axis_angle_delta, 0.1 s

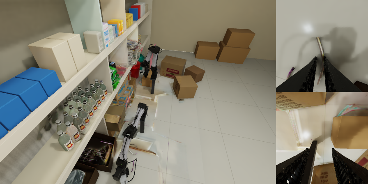R 130 -430 258, 0 0 -100, -1 -100 0, 60. L 47 886 15, -9 12 -99, 87 48 -2, 20. Camera -180 1265 1370, 19 -75 -64, -97 -25 0

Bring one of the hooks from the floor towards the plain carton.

right position: 0.0 0.0 0.0; rotation: -0.23 -0.79 -0.57 0.1; gripper: 6.0
left position: 0.5 0.6 6.1; rotation: 0.92 -0.12 -0.37 3.3; gripper: 0.0
